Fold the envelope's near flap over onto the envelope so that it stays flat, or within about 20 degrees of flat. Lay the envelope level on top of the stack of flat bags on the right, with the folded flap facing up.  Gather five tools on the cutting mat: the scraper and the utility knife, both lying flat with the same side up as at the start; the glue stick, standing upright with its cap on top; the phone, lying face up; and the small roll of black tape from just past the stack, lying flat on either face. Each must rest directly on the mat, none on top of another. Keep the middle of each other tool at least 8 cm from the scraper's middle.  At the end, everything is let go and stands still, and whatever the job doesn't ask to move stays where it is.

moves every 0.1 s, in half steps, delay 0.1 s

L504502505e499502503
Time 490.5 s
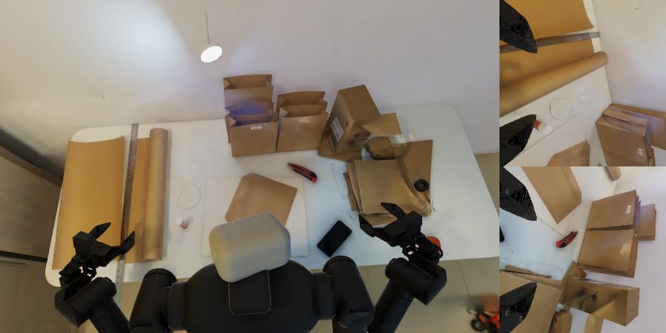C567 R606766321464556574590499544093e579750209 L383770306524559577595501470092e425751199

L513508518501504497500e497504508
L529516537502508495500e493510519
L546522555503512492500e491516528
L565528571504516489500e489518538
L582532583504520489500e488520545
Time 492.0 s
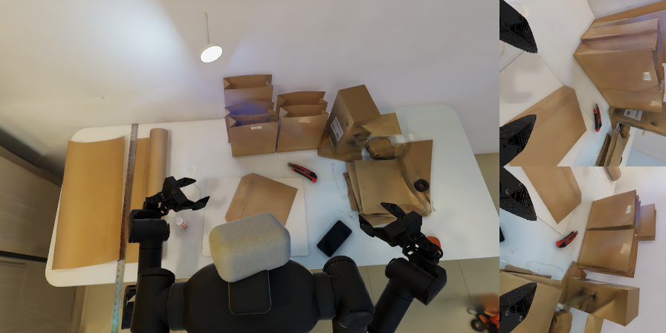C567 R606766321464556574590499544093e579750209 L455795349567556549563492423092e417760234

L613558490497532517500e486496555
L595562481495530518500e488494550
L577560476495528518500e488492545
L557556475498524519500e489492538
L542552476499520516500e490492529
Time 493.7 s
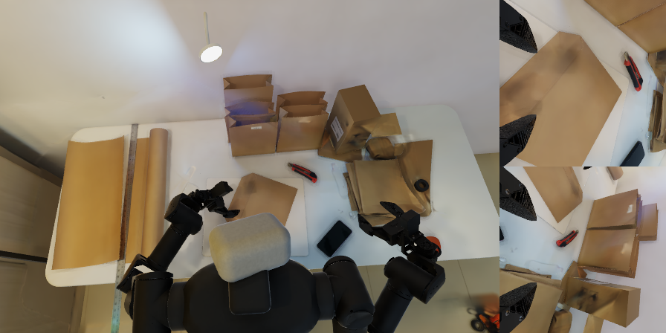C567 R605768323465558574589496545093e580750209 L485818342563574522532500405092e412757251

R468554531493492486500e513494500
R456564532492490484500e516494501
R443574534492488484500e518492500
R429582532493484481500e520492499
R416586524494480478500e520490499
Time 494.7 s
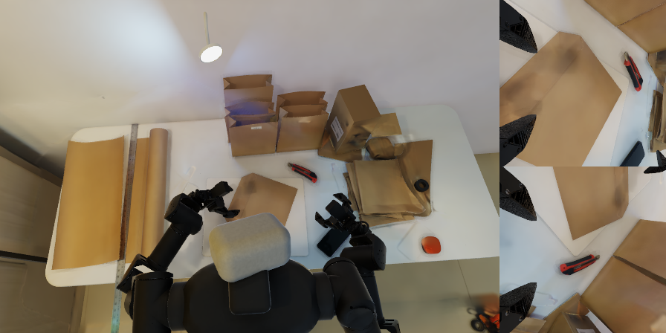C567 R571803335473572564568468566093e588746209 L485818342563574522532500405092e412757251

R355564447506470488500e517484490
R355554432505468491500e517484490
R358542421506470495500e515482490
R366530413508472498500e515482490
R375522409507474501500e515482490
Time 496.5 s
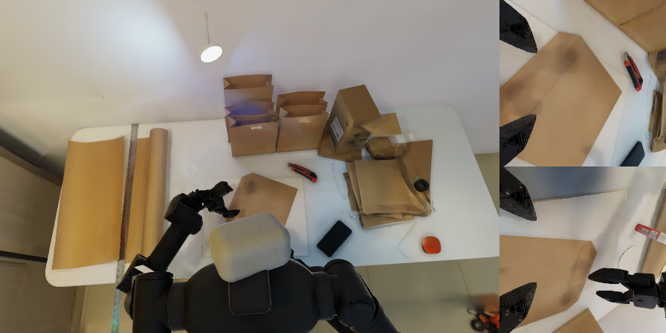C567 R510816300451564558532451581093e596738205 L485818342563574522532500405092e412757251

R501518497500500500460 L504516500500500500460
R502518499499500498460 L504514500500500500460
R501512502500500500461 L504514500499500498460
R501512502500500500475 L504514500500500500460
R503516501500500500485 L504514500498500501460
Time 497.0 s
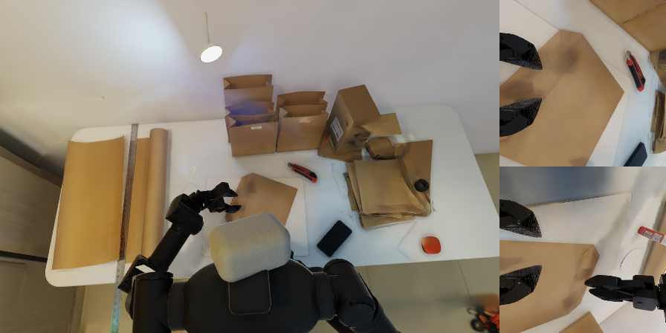C567 R510820299451565558531451581040e595738205 L486822342563574522532500405038e413758251

R502510504502502499495 L505510502500500500469
R502508504 L504508503500500500484
R499508503 L504510498
R501510502 L504510500
R501508502 L503510501
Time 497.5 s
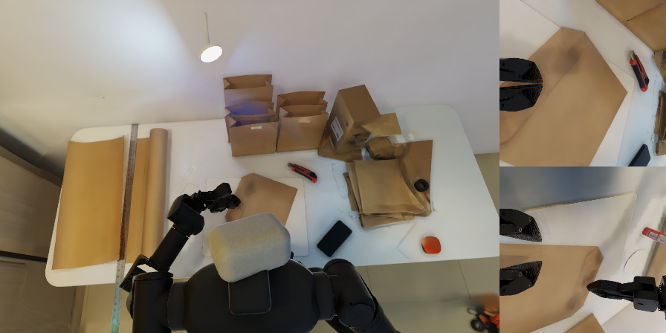C567 R511823299452565559532450581031e595739205 L486825342563575522532500405000e414758252

R499508503 L503508501
R500504504 L503506501
R499504503 L502504499
R499506503 L502506499
R499508503 L502508499
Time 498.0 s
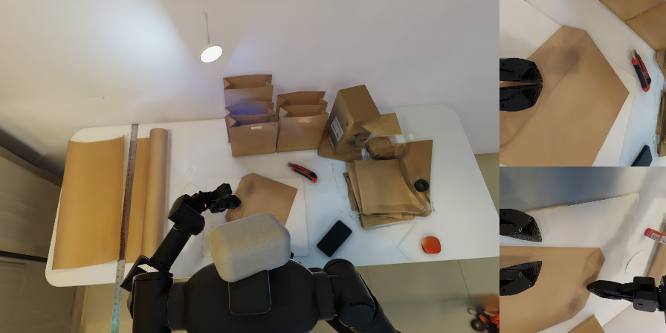C567 R511825299452565559532450581031e595740206 L486826343563575522532500405000e414758252

R497506504 L502508499
R497506504 L502508499
R499506503 L502508499
R500506504 L502508499
R500506504 L502508499
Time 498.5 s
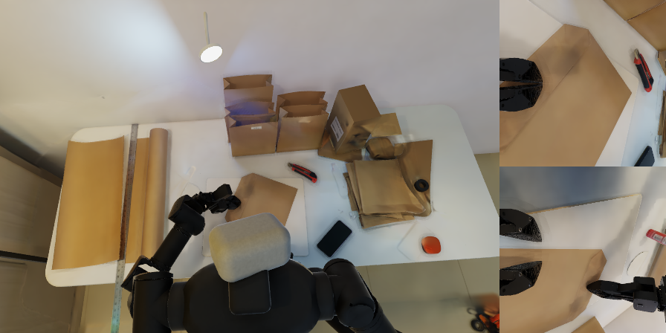C567 R511826299451565559532450581031e594740206 L487828343563574522532500405000e415758252

R501508502 L500510500
R502510499 L499510498
R502510499 L498510496
R504508498 L497510495
R505508497 L497510495
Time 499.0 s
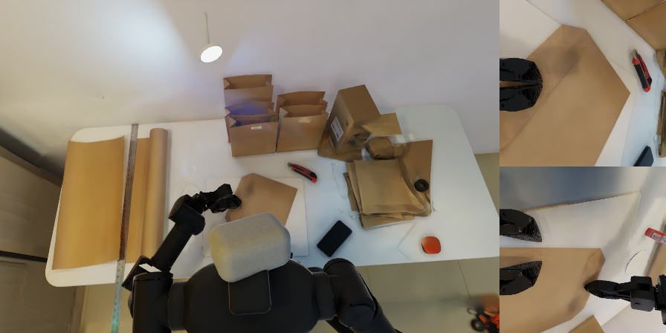C567 R510826300451564559532450580030e594741207 L487828343564574522532501405000e415758252

R505508497 L497510495
R504508498 L497508495
R504508498 L497510495
R505508497 L497510495
R505508497 L497508495
R505508497 L497510495
R504508498 L497510495
R504508498 L497508495
R505508497 L497510495
R505508496 L497510495
R505508496 L497508495
R508506503 L497508495
R511506508 L497510495
R513504514 L497510495
R517504516 L497508495
R519500522 L497508495
R518498524 L497510495
R517494525500500500488 L497510495
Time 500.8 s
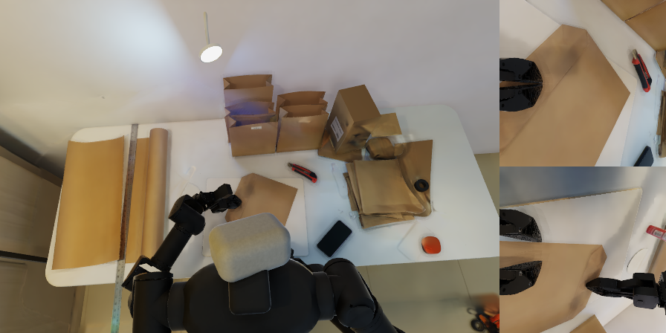C567 R512826302450565558532451581030e594741208 L487828343564574522532501405000e415758252

R517488527502500499488 L497510493
R511488519504502498480 L497510493
R500490509503502501485 L497510493
R495492504503500501485 L497510493
R496494502503500501492 L497508493
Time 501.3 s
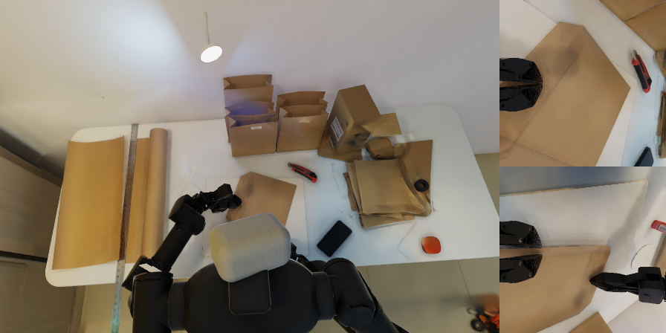C567 R515826306452565559532451581007e595742209 L487828344564574523532501405000e415758252

R496496500501498502495 L497508493
R496500495 L498508492
R497502493 L498508492
R497502493 L497508493
R497502495 L497508493
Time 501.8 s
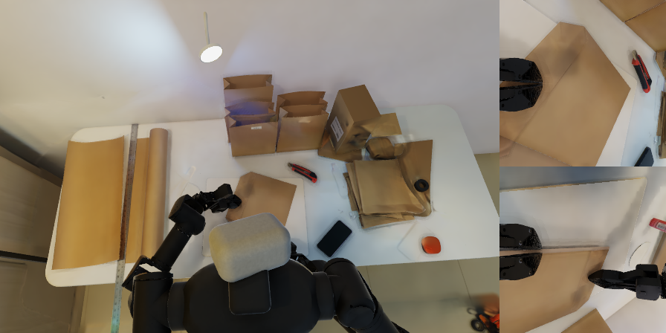C567 R514825307451564559532450580003e596742210 L487828344564574523532501405000e415758252

R497502495 L494498492
R497502495 L491486491
R498502496 L489476492
R500502496 L495478498
R499496498502500499498 L492480506502500499518
R496490497507500497498 L488478508499500498518
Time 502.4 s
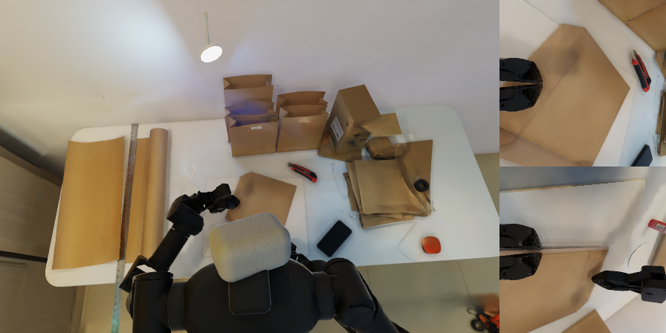C567 R514825306451564559532450581003e596741209 L485825342563575522532500405001e413758251

R497484499509502496498 L482474513500500500515
R495478503510502497499 L484474517502500499506
R495470509514500498499 L485474516502500499521
R495468509518500496499 L485474514502500499519
R495468507518500496499 L483472515502500499514
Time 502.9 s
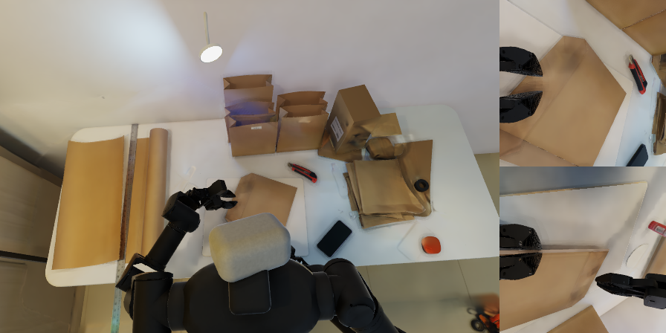C567 R514821305454561565529441576002e595740207 L481819345563574521532500405032e411756253

R494468505516500497499 L483474515500500500505
R499468507517502494499 L485474516500500500520
R502470504518502496499 L485472516502500499519
R501470502518500496499 L483472515502500499514
R504474503517500494499 L485474514500500500505
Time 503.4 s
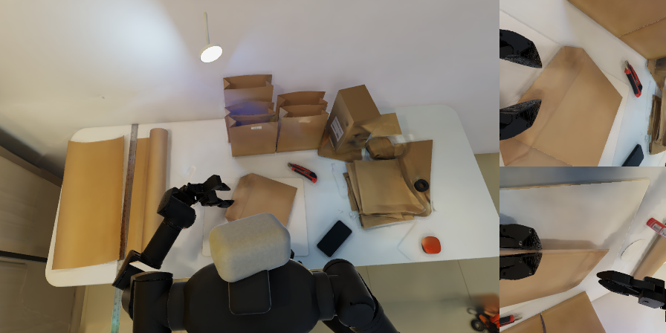C567 R514816304457554573526430567002e595738204 L477814347563574521532500405054e409755255

R505476502518500496499 L485474514500500500520
R505476502520500495499 L485472514502500499519
R506478499519500493499 L483472515502500499514
R504478500517500494499 L485474514502500499505
R507478501518500496499 L485474514502498499520
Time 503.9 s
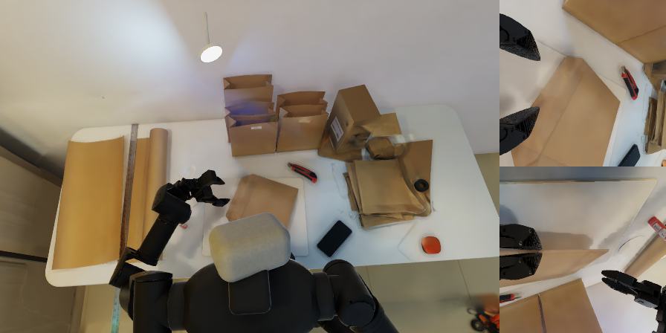C567 R515812303459546579522421557002e596736203 L474809350564574521532499405073e406753257

R507476501520500495499 L485474514500500500519
R506478499519500493499 L485472514500500500515
R504478500517500494499 L484472517503500501506
R505478502518500496499 L491482509
R505476502518502496499 L498490505
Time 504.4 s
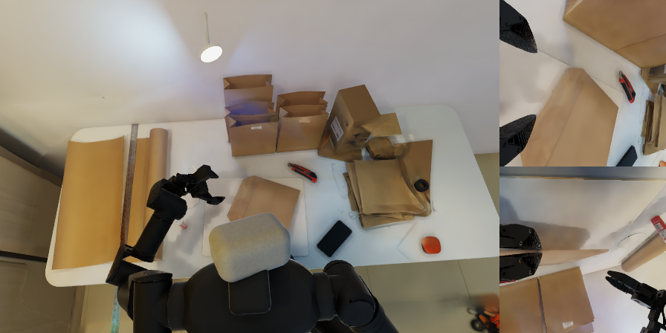C567 R517808302462535586516411543002e595735201 L470804353563575522532500405093e405751258

R505478502517502494499 L501496502
R505478502516500497499 L501496502
R504482503513500498499 L503496501
R504484503512500497499 L503494501
R504482505512500497499 L500496500
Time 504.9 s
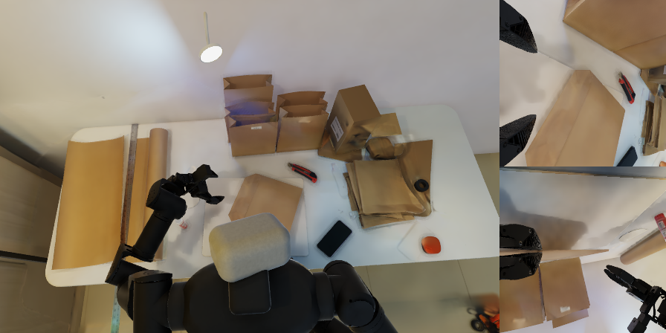C567 R519806301463528589513407534002e595734200 L470804353563575521532500405093e404751259

R504482503513500498499
R502482504513500498499
R502484504510500497499
R503482505510500497499
R503482505513500498499
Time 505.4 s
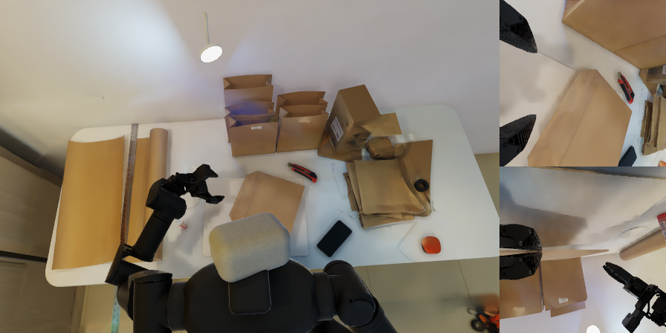C567 R520803301464522591509404526002e594734200 L470803353563574522532500405093e404751259

R502484504511500499499
R502484504508500498499
R501480506510502497499
R503482505513502498499
R502484504511500499499
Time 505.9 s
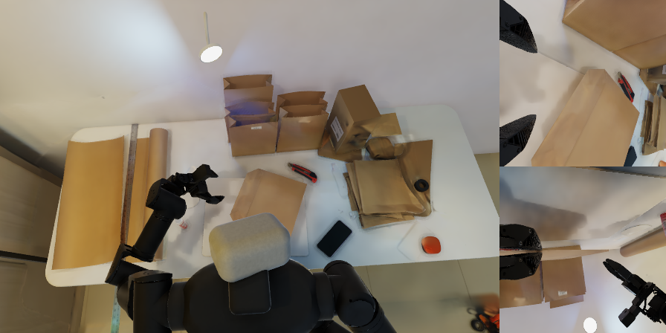C567 R520802300465516592507402520002e594735199 L470803353563574522532500405093e404751259

R503484505510500497499
R502480508511500499499
R501486506507500501499
R499488507
R497486508
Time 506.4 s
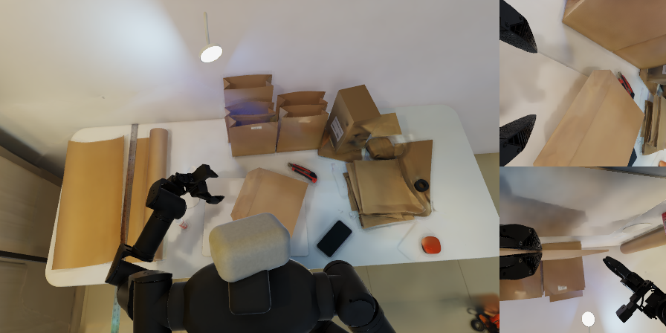C567 R521801300465514593506402517002e593735199 L469803353563574522532500405093e404751259

R497486508
R499486507
R499490507
R500494504
R500496504
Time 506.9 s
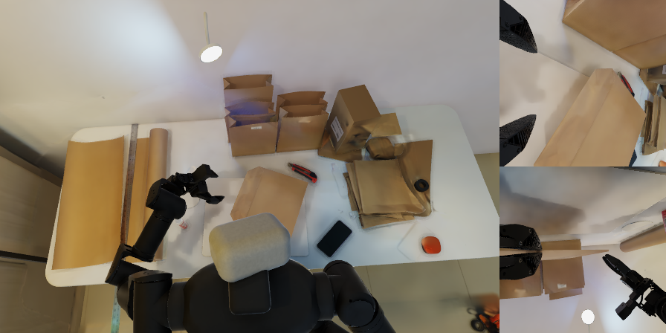C567 R521800300465512593506401515002e593735199 L469803353563574522532500405093e404751259

hold
hold
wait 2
R522492518504508500499e499502503
R579470564512526503499e496508506
R646444610521548508499e492516511
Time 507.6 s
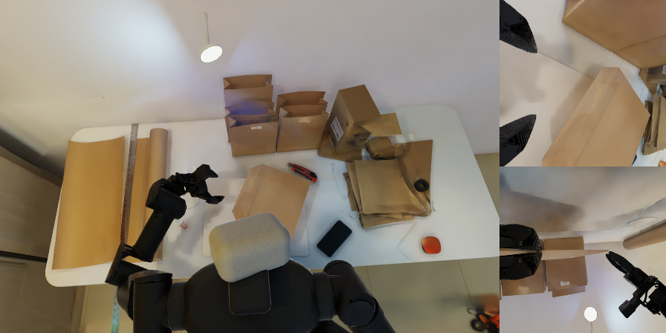C567 R528797306472508596509401511002e592736200 L469803353563574522532500405093e404751259

R691424622527562509499e489522514
R699420600528562509499e490522516
R671430565525552506499e491518513
R609454534515534504499e495512509
R544482512505514502499e497504504
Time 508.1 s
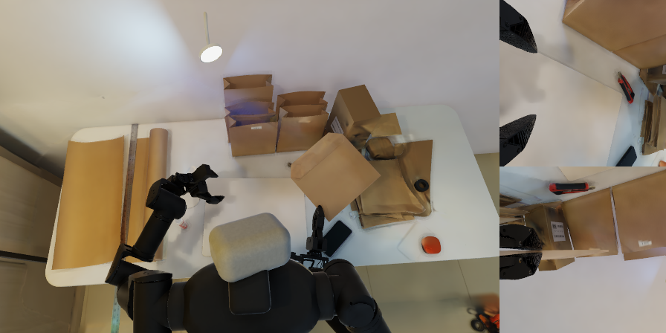C567 R571780328520487597514402484002e591740203 L469803353563574522532500405093e404751259

R508496503
hold
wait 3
R528516509495506498499e504504509
R598550533485524496499e510518531
R672578553476542496499e514532558
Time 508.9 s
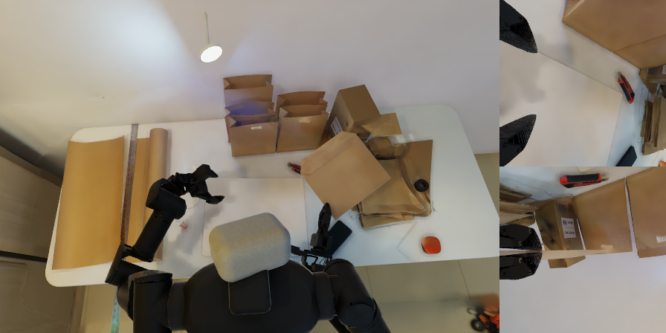C567 R581785330529492595513401488002e591742207 L469803353563574522532500405093e404751259

R707580552472552498499e517536572
R690562536476548500499e517530567
R626534522486532502499e512518548
R553510510496514500499e506508522
R511502504
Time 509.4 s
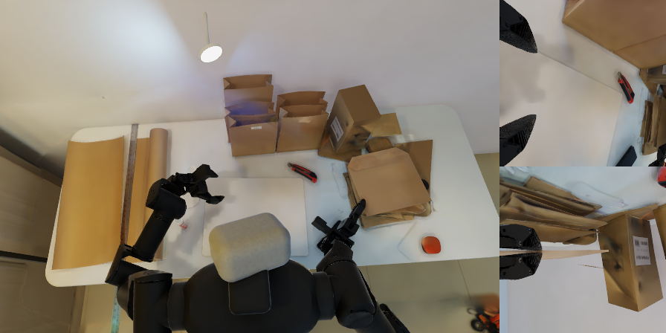C567 R619800338559509580512401502002e594748218 L469803353563574522532500405093e404751259

hold
hold
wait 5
R500504500497500512499
R500508500495500522499
R503506501496500529499
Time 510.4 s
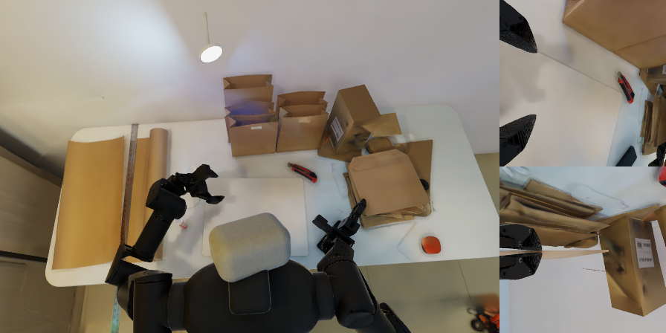C567 R618801338558515580520402504002e595747218 L469803353563574522532500405093e404751259

R504512498494500534499
R508510498493500537499
R508508498493500537499
R508506498494500534499
R508508498494500534499
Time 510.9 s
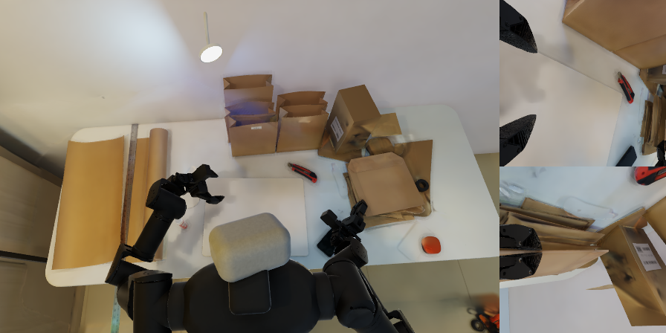C567 R618805338549537579549413510002e598742214 L470803353563574522532500405093e404751259

R511508499492502535499
R513504500492502535499
R512502501495500536499
R513506498494500534499
R514504498494502534499
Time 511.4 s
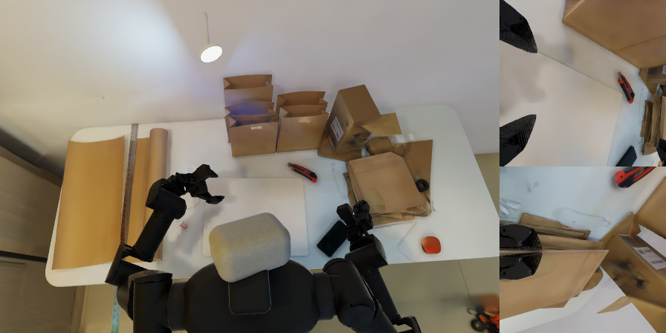C567 R619809338533557575575436516002e601739211 L470803353563574522532500405093e404751259

R514500498492502535499
R514498498492502535499
R517496499492502535499
R515496499492502535499
R515496499492502535499
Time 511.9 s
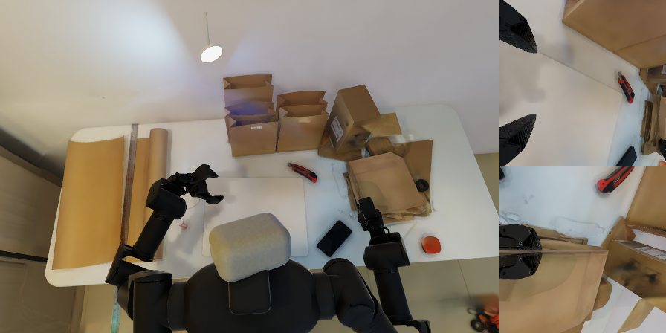C567 R620809338511570571592466519002e603738212 L470803353563574522532500405093e404751259

R515498499492502535499
R516498501492502535499
R516498501493502537499
R515500499493502537499
R515500499492502535499
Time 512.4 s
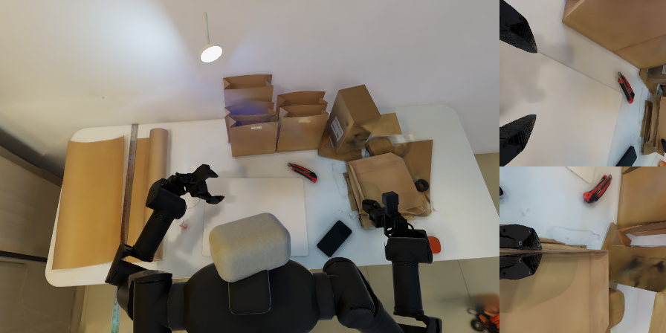C567 R621809339486574566598501521002e607737219 L470803353563574522532500405093e404751259

R513502500492502535499
R513502500492502535499
R512504501491502537499
R512504501491502537499
R510506502492502535499
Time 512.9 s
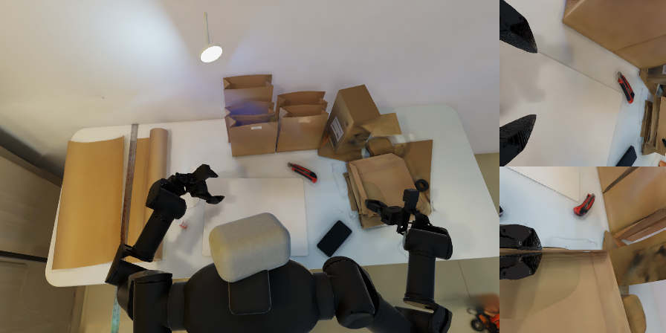C567 R623809339459568560590538519002e613736231 L470803353563574522532500405093e404751259

R509506500492500535499
R507506501491500537499
R509506500491502533499
R508506503493502528499
R508506498497500512517
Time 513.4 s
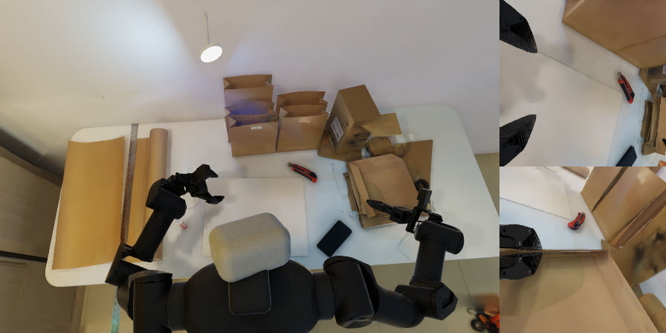C567 R624809339440557556576563516002e617734243 L470803353563574522532500405093e404751259

R511506495500500496517
R510502493501500484514
R507498492503500479505
R505492493507500472500
R504492494507500468500
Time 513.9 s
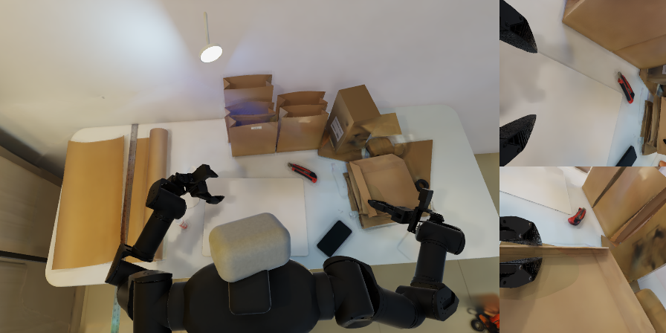C567 R627810339447562558582555516018e617734241 L470803353563574522532500405093e404751259

R502490495508498465500
R503490496507498463500
R503490496507498463500
R503490496507498463500
R505498497508500465500
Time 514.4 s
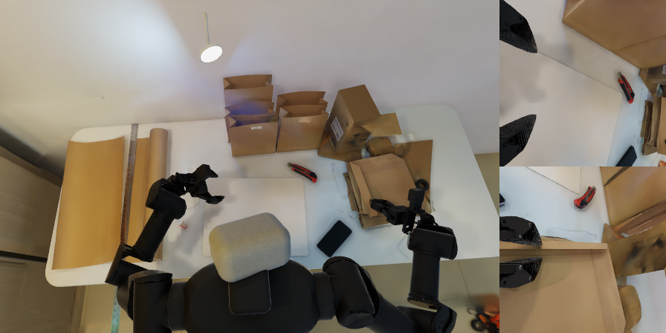C567 R629808339469572562595524519018e613735227 L470803353563574522532500405093e404751259

R505504497508500465500
R505510497508498465500
R503512496506498466500
R499516494505500473500
R496516495503498479500
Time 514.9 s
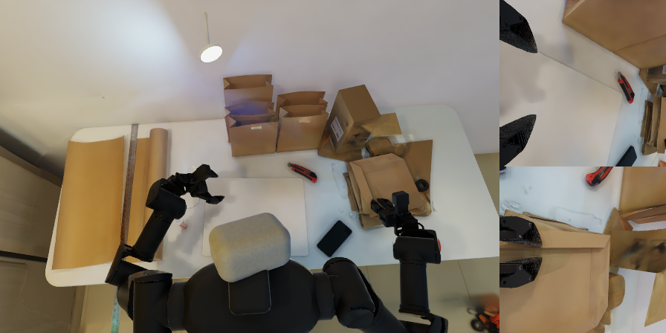C567 R632808339494574567598491519018e609736219 L470803353563574522532500405093e404751259

R497518495501498479500
R496514497504498480500
R494510496502500490500
R493508495
R496492497
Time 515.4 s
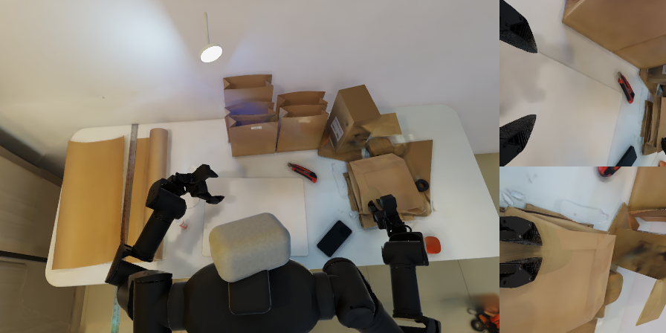C567 R632811339504572569595476519018e606737216 L470803353563574522532500405093e404751259

R498482496
R499474498500500500511
R499474498500498500511
R500474500500498500521
R504476498499500498516
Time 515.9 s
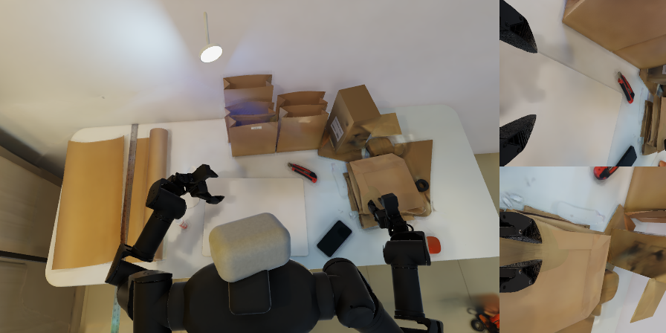C567 R632806339504572569595476519031e607736215 L470803353563574522532500405093e404751259

R500474500500500500524
R499472498500500500517
R499472498502500499524
R499474498502498499517
R501486497500500500511
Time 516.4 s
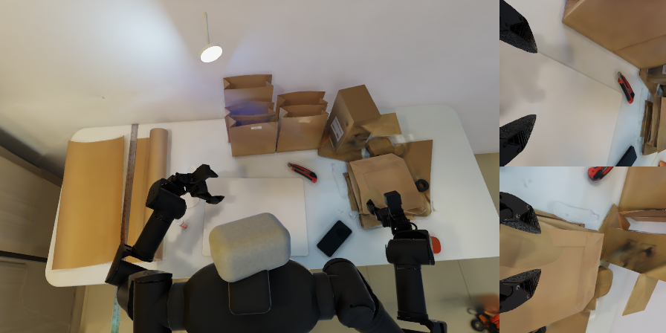C567 R632800339505572570595475519061e607735215 L470803353563574522532500405093e404751259

R501496497
hold
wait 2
R506498504e502500504
R527498516504508500500e502508513
R558496532510520502500e500518527
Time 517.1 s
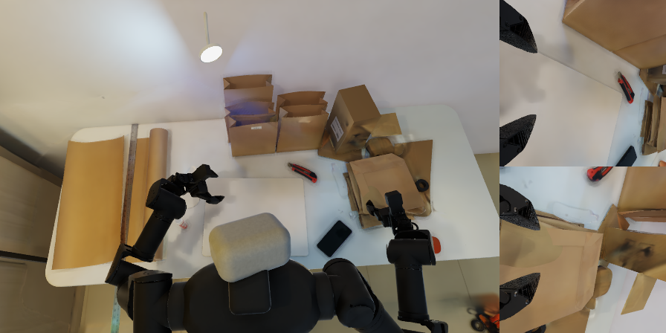C567 R634799340506571570595475516068e608736217 L470803353563574522532500405093e404751259

R580496546513528505500e499526540
R599496555519534507500e499532554
R614494558521542508500e497534563
R624498556520548510500e496532575
R625500553521550512500e496530584
